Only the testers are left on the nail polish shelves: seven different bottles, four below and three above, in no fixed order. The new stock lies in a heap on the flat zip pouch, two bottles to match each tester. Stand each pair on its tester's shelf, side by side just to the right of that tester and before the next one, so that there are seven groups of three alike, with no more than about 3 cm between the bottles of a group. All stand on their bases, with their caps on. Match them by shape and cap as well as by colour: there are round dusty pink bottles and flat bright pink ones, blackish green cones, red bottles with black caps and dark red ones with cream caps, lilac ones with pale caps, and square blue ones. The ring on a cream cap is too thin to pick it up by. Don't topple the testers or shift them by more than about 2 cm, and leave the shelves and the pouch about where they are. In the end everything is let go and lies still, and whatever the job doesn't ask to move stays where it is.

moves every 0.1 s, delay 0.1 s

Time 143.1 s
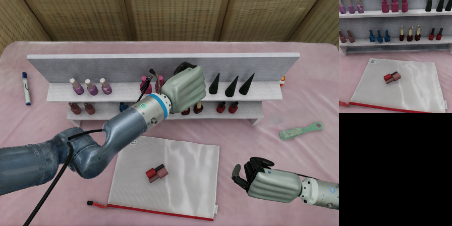C568 R549661281464588531407468484025e598598237 L505636326484587546594498535021e436558256

R498499500481513512500 L500491477488487493516
R498499500480513511500 L494502481485483491516
R499499500480513511500 L490512483485480491510
R499499499480513512500 L489515484486480491505
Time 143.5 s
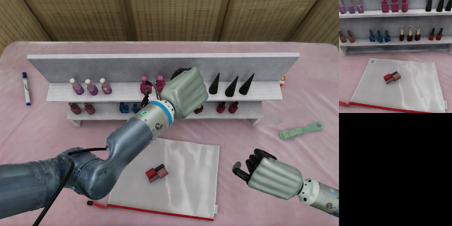C568 R549661282454588513413452514025e600596234 L503636318487596525583496556033e441551252

R499500499480513512500 L488520484487479492500
R499500499481513511500 L487523485487479492500
R499500499482512510500 L488526485487479492500
R498500499483511510500 L487527486488478493500
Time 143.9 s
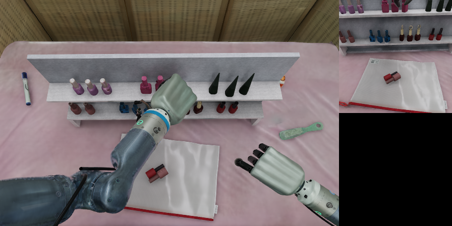C568 R549661281441581499427447543025e601593233 L498646312496600502561501579033e448551250

R499499499485509509500 L489528486489477493500
R499500498486508508500 L490529486489477493500
R499500499489507506500 L490531486489477493500
R498500499490506506500 L491531486490477494500
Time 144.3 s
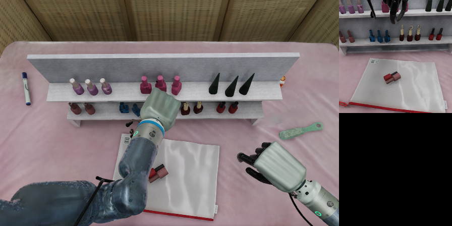C568 R549661281433574493438449560025e602591232 L493656307506599488536509593033e454555252

R499499500494504504500 L491532486490476495500
R499500500 L492533486490476495500
L493534486491476495500
L492535486491475495500
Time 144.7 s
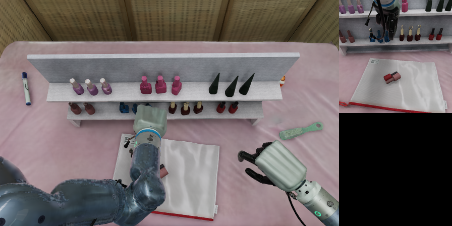C568 R549661281429570491443451566025e602590232 L489672300522595478500523597033e460564254

L492535486492474496500
L493534487492474497500
L494534486492475498500
L494532487492475498500
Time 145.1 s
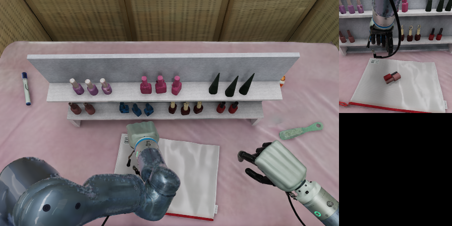C568 R548661281429570491443451566025e602590232 L486684295533592477470533590033e463574256

L494526488494479499500
L495520490495482499500
L498511494497490499500
L499503498499497500500
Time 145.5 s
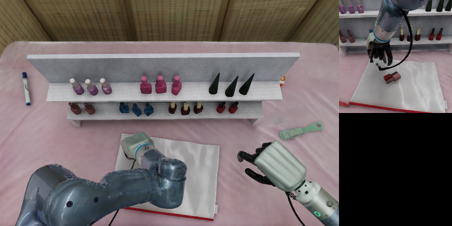C568 R548661281429570491443451566025e602590232 L483694291541589480447541575033e465585256

hold
hold
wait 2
L501506489498497503500
L502512478495495506500
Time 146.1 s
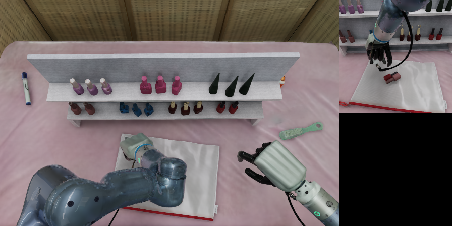C568 R548661281429570491443451566025e602590232 L483695291540590480446540574033e466587256

L503515477495495506500
L503514484497495505500
L502514492498498503500
L502514496
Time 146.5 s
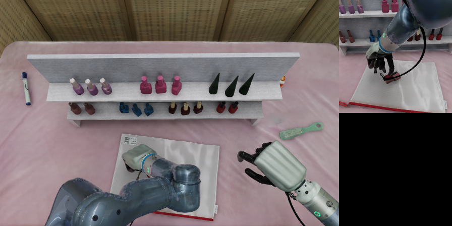C568 R548661281429570491443451566025e602590232 L484701282534591477439540568033e472595252

L501510499
L501508499
L500505501500500500491
L500504501500500500491
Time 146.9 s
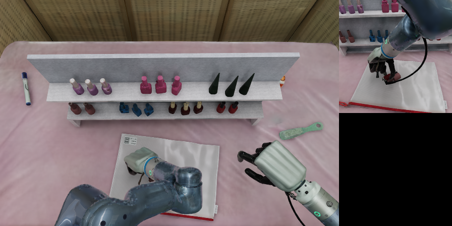C568 R548661281429570491443451566025e602590232 L484704282534591476439540568033e473599251

L500503501
L500502500
L500502500500500499472
L500502500500500499472
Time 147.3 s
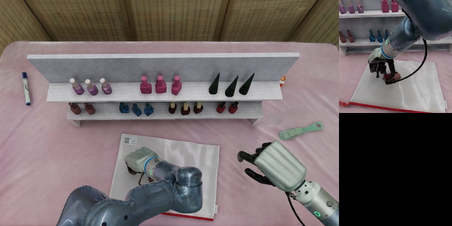C568 R548661281429570491443451566025e602590232 L484705282534591477438540568029e473599250

L500502500500500500481
L500501500500500500481
L500501500500500500481
hold
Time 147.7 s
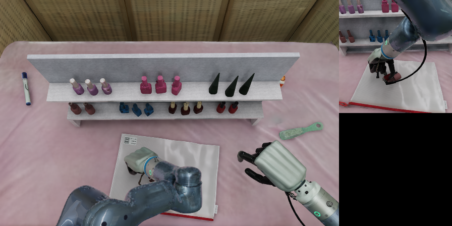C568 R548661281429570491443451566025e602590232 L484705282534591477438540568025e473599251

hold
R496501501495503502500 L498493500
R493503501489507505500 L495485500
R490504503484510509500 L495472505500500495490
R488506504481512511500 L496465508500500491490
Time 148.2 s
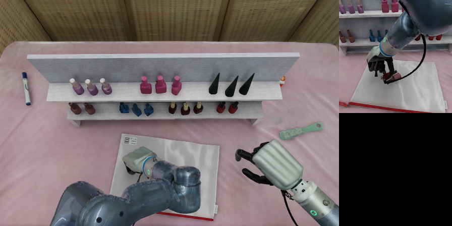C568 R546662282425565489451456575025e602589232 L483701282535591477439541567025e470594253

R488508505481513511500 L503465514500501483490
R488509505480513511500 L511469515500501477490
R488509506480513512500 L513472515500501474490
R488509506480513512500 L514475513499501474490
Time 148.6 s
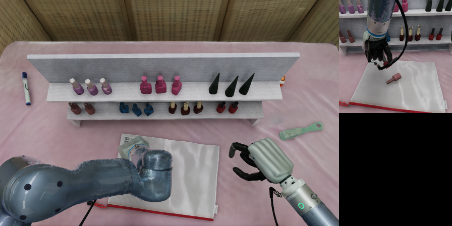C568 R542666284413548488473473592025e600587234 L486688288557579477452555568025e454578260

R489510507480514512500 L510478511499500478490
R488511507480514513500 L508480510500500482490
R487511507481514513500 L505489505500500490490e475500500
R488511507481513513500 L502496501500500496490e489503501
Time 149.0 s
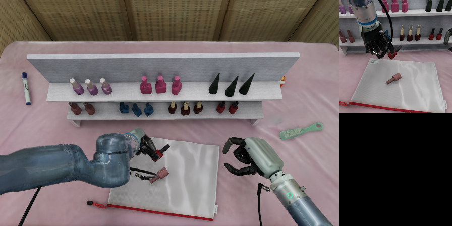C568 R538671288404527498499502600025e598586238 L490679292577559476470567568025e436573262

R488510507481514513500
R489511507482514512500
R486510506482514513500
R487510506482515513500
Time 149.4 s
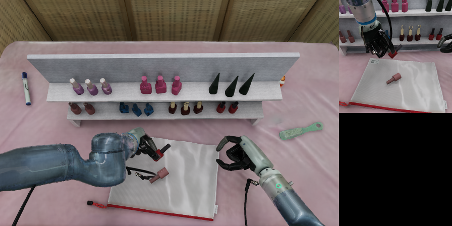C568 R534675291401511512515527595025e595586241 L490679292578558475471568567025e434574262

R486509506482515513500
R486509505482515513500
R485507505483515513500
R485507504483515513500
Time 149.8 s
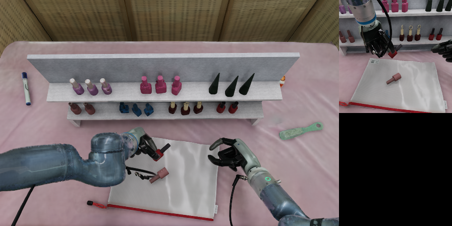C568 R529679293406499534528554579025e591586245 L490679292578558475471568568025e434573262

R484506503483515513500
R483505502484516513500
R481503500484516513500
R480502498484516513500
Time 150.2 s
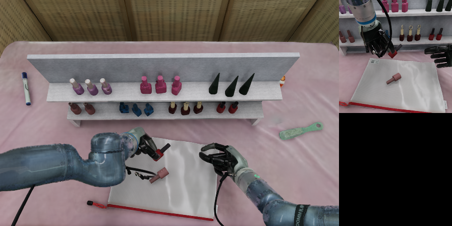C568 R523681294418493556531577556025e586585249 L490679292578558476471568568025e434573262

R476499495484517513500
R473496492484517513500
R466492488486515512500
R464488487489515510500
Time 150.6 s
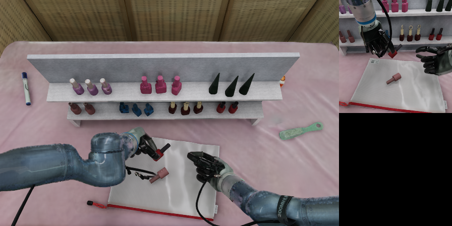C568 R512681291439495579525594525025e578584254 L490679292578558476471568568025e434573262

R469490494494509505500
R475493502499504502500
R490496507
R497499503
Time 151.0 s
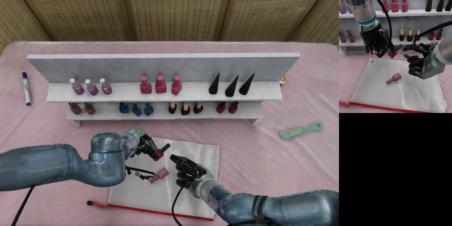C568 R502678289446496584521596518025e571584257 L490679292578558476471568568025e434573262

R502500502
R502500502
R502500502
R502500502
R502500501
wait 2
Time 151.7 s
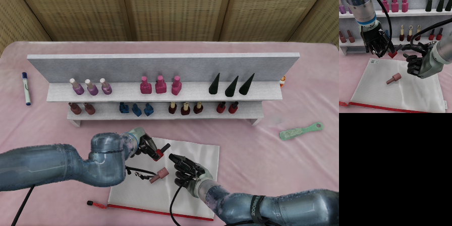C568 R502677290446496584522596518025e569584258 L490679292578558476471568568025e434573262

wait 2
R494500506503500496500
R489499512506501493500
R486498513506501493500
R489499511505501494500
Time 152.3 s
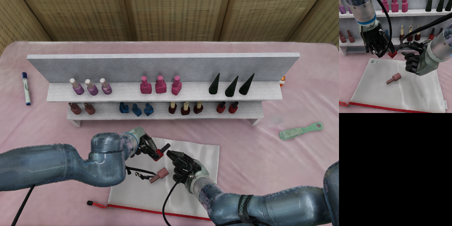C568 R499677294447495585529593524025e563585260 L490679292578558476471568568025e434573262

R492499509504501496500
R494499506503501497500
R496500503
R497500500
